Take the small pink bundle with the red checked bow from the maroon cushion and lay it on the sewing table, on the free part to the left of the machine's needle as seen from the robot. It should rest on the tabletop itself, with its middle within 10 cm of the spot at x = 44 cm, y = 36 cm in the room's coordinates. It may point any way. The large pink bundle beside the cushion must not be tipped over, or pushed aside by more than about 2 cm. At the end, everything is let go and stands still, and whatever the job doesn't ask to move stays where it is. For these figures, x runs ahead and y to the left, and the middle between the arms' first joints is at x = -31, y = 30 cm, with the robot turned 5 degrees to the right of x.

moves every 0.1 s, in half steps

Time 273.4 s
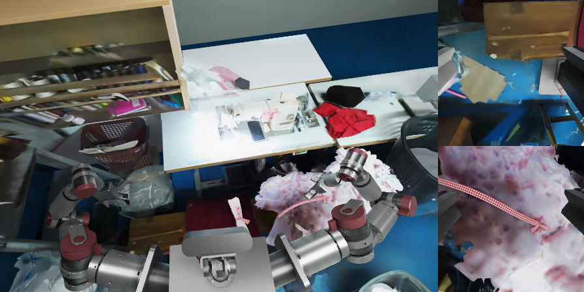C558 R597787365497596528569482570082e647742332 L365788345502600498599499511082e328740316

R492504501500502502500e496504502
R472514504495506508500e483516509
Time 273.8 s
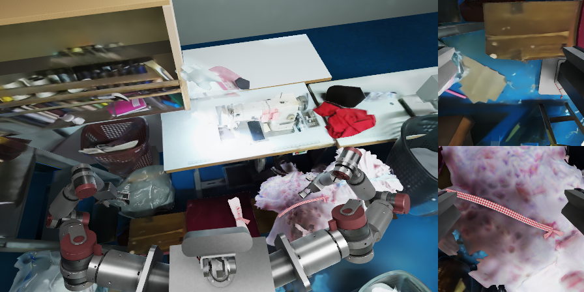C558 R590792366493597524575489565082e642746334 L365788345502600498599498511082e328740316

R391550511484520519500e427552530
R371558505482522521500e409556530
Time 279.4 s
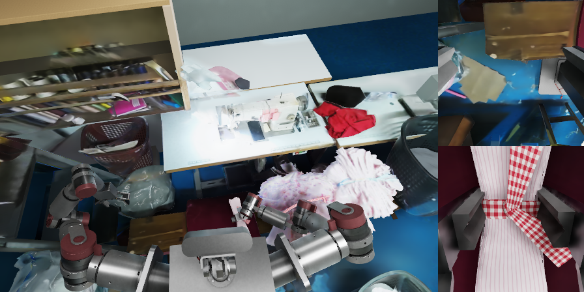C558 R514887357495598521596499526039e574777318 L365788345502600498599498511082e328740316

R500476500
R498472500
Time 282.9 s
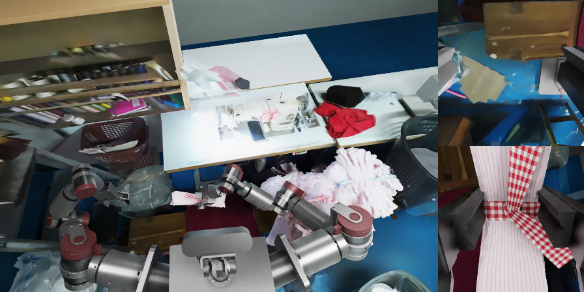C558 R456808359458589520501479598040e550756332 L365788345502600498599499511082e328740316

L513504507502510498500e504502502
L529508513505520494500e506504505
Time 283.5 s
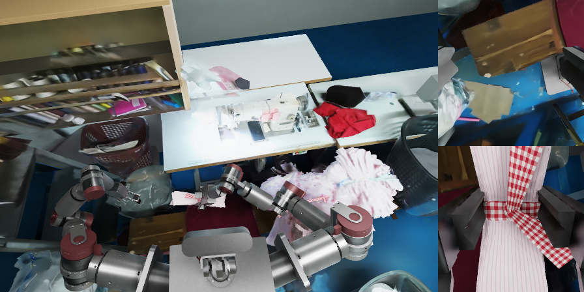C558 R456808359458589520501479598040e550756332 L380791352510599505597492476082e332742318

L588518528515552489500e523510514
L596516526517558489500e525510516
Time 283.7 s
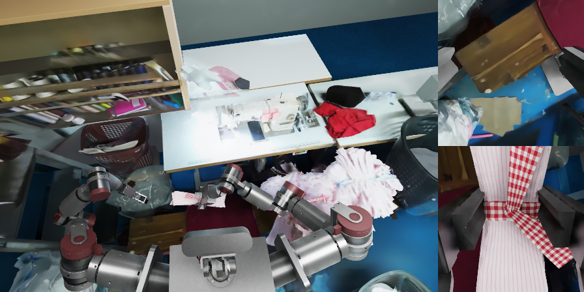C558 R456808359458589520501479598040e550756332 L390793355515598509589490455082e334743320

L603512521519560490500e527510514
L607510517521560488500e527512514
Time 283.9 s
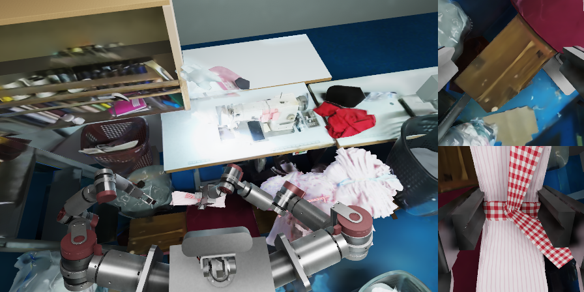C558 R456808359458589520501479598040e550756332 L401794357522597512575491435082e337744321

L609508513523562488500e527512512
L608504505523560490500e527512512
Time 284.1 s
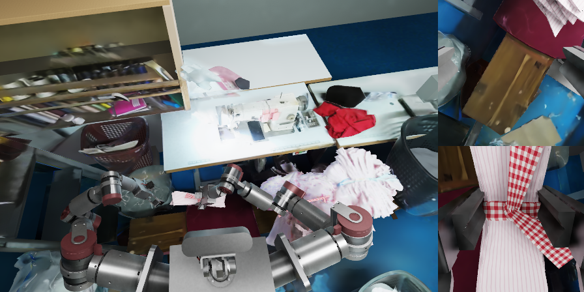C558 R456808359458589520501479598040e550756332 L413795358529595515558495418082e339745322

L604500501523558490500e527510512
L601496497525556490500e525510510
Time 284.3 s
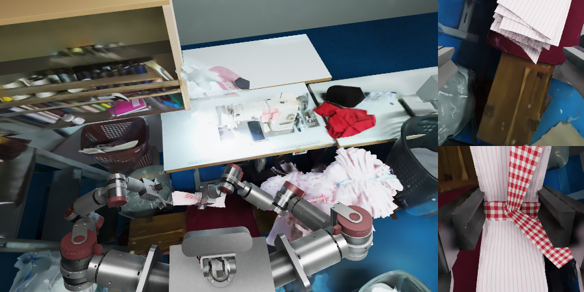C558 R456808359458589520501479598040e550756332 L424795359536592516538501407082e342746323

L595494492525550490500e523510508
L585494489521546490500e522510506
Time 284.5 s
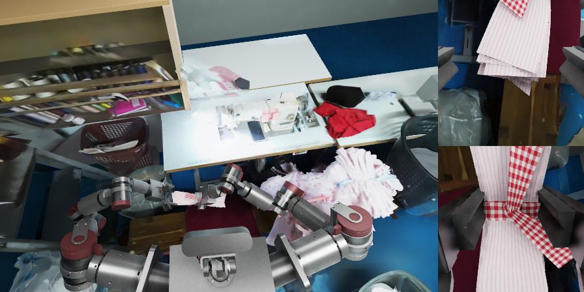C558 R456808359458589520501479598040e550756332 L434794358542589517520510402082e345747324

L571494486519540492500e520508506
L557494487515530493500e516506505
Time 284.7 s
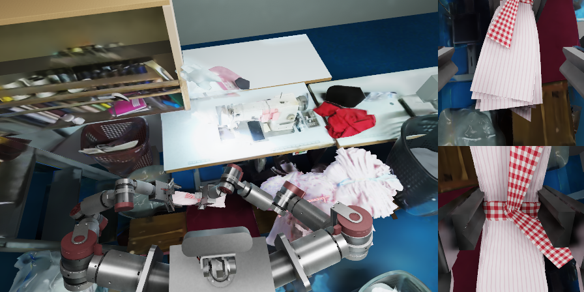C558 R456808359458589520501479598040e550756332 L439793357546587517509515401082e346748325

L543494490510522495500e512504505
L525496494506512497500e508502503
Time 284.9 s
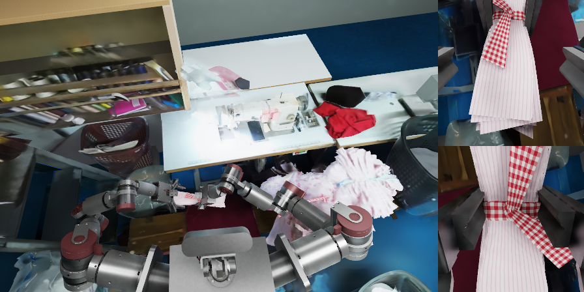C558 R456808359458589520501479598040e550756332 L445793356550585516500519402082e347748325

L508498497e504500500
L502500500
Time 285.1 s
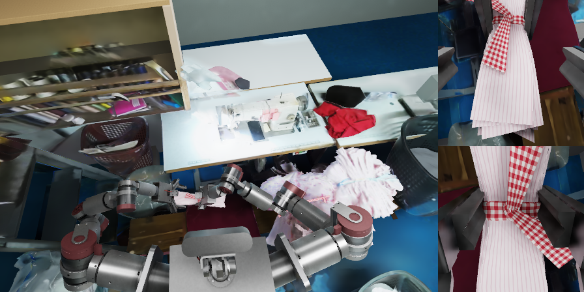C558 R456808359458589520501479598040e550756332 L445793355550585517499520402082e347749325

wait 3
L502510502
L504520504500502502500
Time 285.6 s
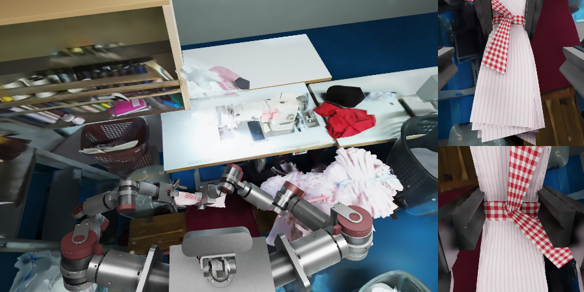C558 R456808359458589520501479598040e550756332 L446794356550585516498520402082e348749325

L502522504
L502520504
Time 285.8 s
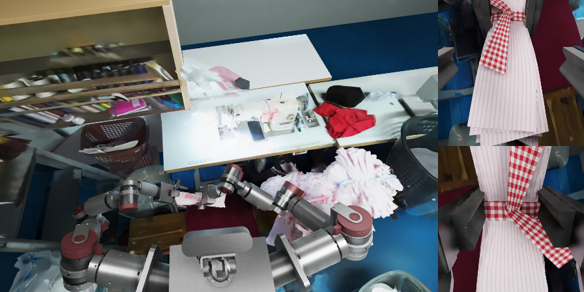C558 R456808359458589520501479598040e550756332 L446796356550585516498520402082e348750324

L502512502
L502510502
